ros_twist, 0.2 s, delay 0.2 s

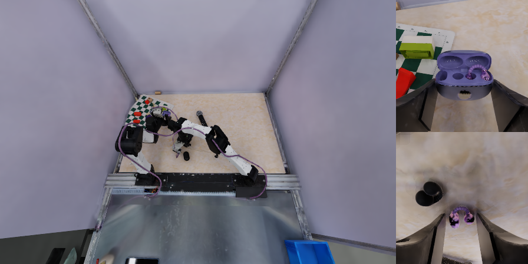R 296 91 15, -1 -2 -100, 41 91 -2, 39. L 443 254 100, 95 -26 -19, -26 -97 4, 65. Camera -186 -29 974, 49 4 -87, 1 -100 -4

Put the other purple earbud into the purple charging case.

right_twist: {linear: {x: -0.002, y: -0.001, z: -0.001}, angular: {x: 0.00, y: 0.00, z: 0.00}}
right_gripper: {position: 0.024}
left_twist: {linear: {x: 0.000, y: 0.000, z: 0.000}, angular: {x: 0.00, y: 0.00, z: 0.00}}
left_gripper: {position: 0.023}
